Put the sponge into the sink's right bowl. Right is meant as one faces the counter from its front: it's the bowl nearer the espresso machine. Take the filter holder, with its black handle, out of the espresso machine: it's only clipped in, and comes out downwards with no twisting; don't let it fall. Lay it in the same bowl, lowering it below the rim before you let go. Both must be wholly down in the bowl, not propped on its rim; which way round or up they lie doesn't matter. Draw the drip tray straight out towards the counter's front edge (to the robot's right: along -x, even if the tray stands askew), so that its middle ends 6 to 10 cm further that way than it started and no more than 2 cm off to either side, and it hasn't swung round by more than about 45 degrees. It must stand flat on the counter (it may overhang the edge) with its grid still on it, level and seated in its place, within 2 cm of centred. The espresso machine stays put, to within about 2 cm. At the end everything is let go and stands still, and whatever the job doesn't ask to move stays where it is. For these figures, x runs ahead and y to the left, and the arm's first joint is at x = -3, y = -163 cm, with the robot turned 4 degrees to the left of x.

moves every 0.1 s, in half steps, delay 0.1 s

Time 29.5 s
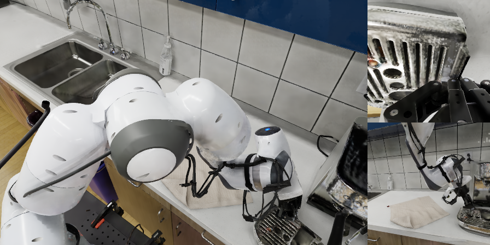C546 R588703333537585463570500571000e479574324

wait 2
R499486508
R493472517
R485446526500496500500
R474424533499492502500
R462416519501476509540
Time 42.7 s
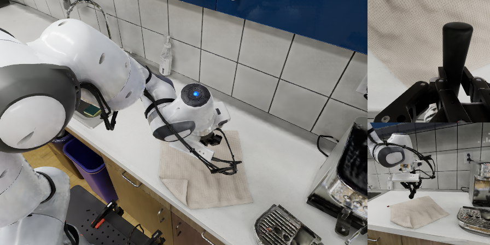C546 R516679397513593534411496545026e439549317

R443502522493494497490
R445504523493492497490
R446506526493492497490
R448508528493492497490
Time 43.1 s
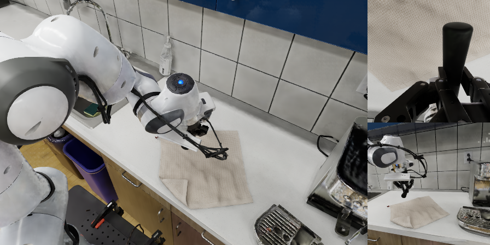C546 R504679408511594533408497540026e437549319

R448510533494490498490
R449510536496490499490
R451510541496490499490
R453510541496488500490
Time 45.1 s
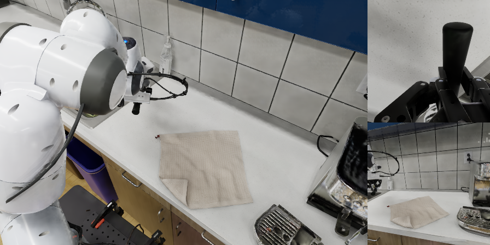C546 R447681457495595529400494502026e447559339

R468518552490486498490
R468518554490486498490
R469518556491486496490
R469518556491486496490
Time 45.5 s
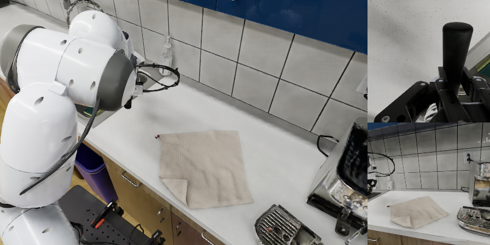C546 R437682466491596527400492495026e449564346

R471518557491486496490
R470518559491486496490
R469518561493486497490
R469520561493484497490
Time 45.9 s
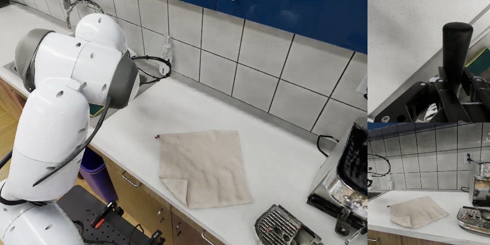C546 R427682474488596525401491488026e449569353

R470520563493484495490
R470524563491484494490
R469528565491482494490
R469530565493482495490
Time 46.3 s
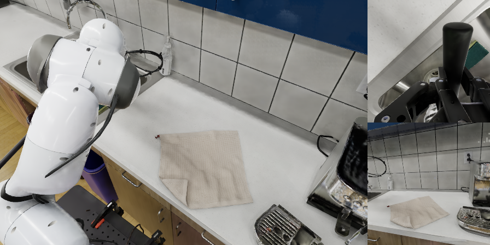C546 R415684485485596522403489481026e447578362

R474544565493482495490
R476554564494482493490
R479564563494482493490
R491556550496484494490
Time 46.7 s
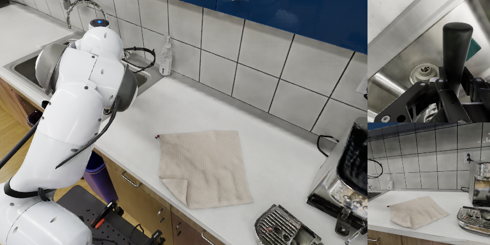C546 R405688494482596520404487475026e443588371

R497564544496486494490
R503572540497488492490
R506582539497488492490
R509570532497490492490
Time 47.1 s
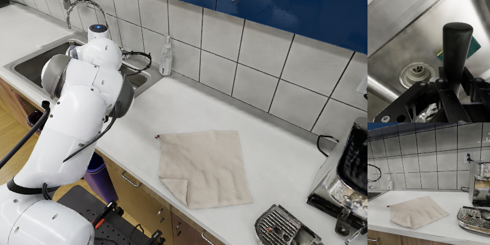C546 R399697500481596518405486471026e439600377

R511576526499490493490
R517582522499492493490
R520590521499492491490
R523576518499492491490
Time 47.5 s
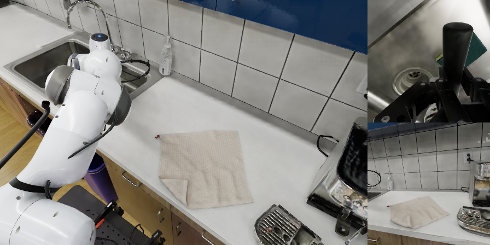C546 R396708503480596517406486469026e436609381

R521576517501492492490
R521570517501492492490
R523566518503492493490
R523558518503492493490
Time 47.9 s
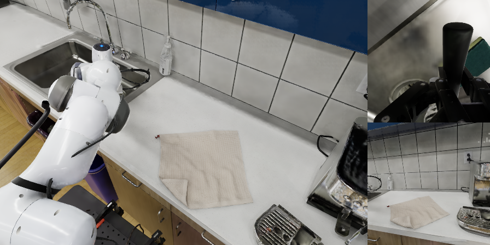C546 R395721504480597515406485469026e432620383

R523548518503494493490
R524536516504494491490
R524528516504492491490
R524522514504492491490
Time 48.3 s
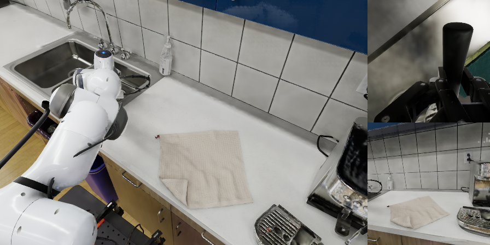C546 R395728505480597515406485470026e430627384

R525520512504492491490
R526518510503492493490
R527518509501492492490
R525518508501492492490
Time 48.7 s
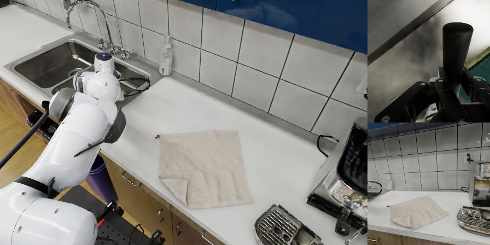C546 R394732506480597516406485469026e428631384

R523514507501492492490
R522508505501492492490
R525502503501492492490
R525498502501492492490
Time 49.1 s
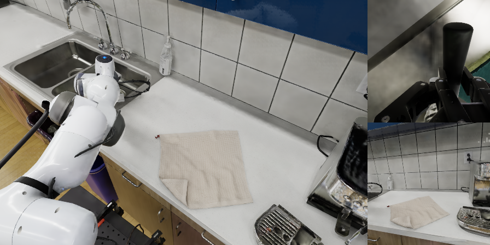C546 R394734506480597516406485469026e427634384

R527496502499492491490
R525496502499492491490
R522496500499494493490
R513498499500496496490
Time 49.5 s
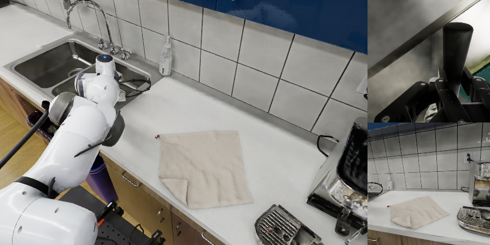C546 R396734507481597516406488468026e426634384

R506498496
R501500496
R500498496
R499498497
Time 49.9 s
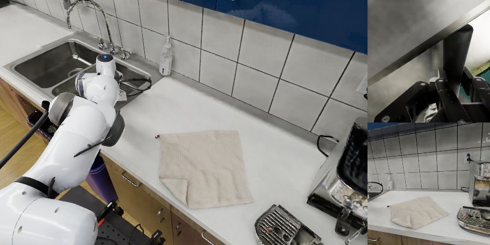C546 R398734507483597516406489466026e426635384

R499496497
R499496497
R499496497
R499496497
R499498497
R500498496
hold
R500500496
R500500496500500500533
R501500498500500500533
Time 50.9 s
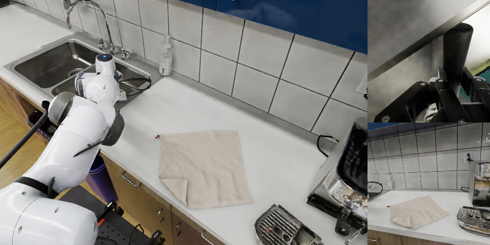C546 R397734507483597516407489466026e426634384

R501500498500500500533
R503502499499502502524
R503506499499502502515
R501506498499502502506
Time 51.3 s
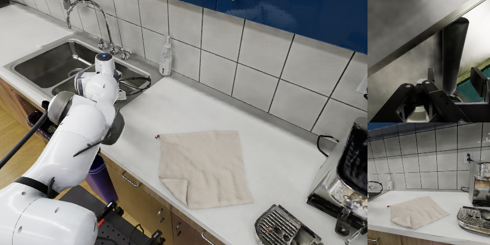C546 R397733507483597516407490465056e426633384

R500506500
R497504501
R497502501
R497502501
R497502501
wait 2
R500478500
R503454497
R508410490
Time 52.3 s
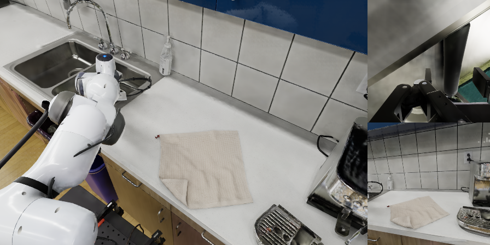C546 R398733507483597516406489466059e427632384

R511372483
R514346476498498499530
R517338468498498499530
R516356459494498498527
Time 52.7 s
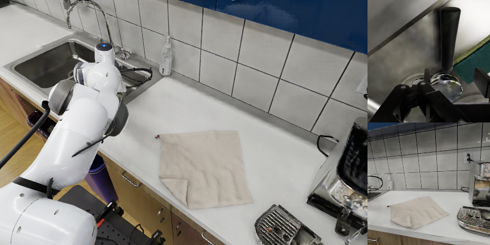C546 R399720508482597518406489467061e431623384

R513376456494496498518
R508408458494496498508
R504432463494498498500
R501460470494498498500
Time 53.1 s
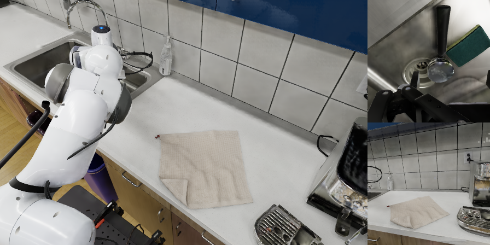C546 R402700506482597518406489467088e436607380

R499478476
R497488481
R497492486
R498490488
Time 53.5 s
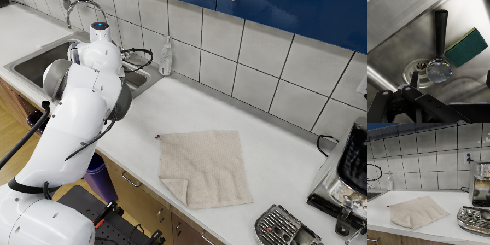C546 R402696504483597517406489466088e437603379

R499488491
R499488493
R498490495
R500494496
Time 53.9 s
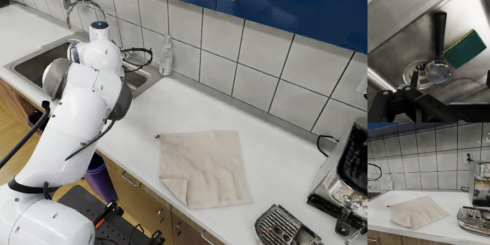C546 R402695503483597516407489466088e438602379

hold
hold
hold
hold
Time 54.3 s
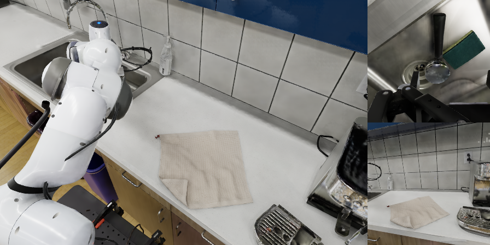C546 R402695502483597516407489466088e438601378

hold
hold
hold
hold
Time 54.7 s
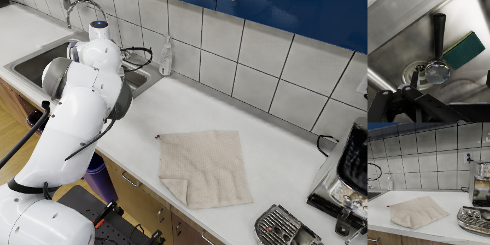C546 R402695502483597516407489466088e438601378

hold
hold
hold
hold
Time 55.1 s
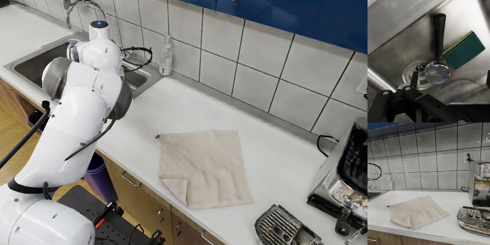C546 R402695502483597516407489466088e438601378

hold
hold
hold
hold
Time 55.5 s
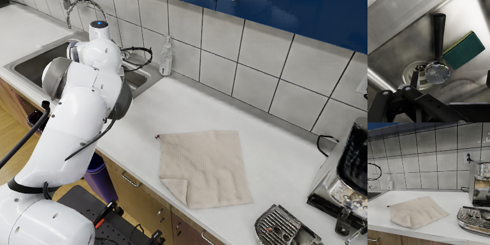C546 R402695502483597516407489466088e438601378

done
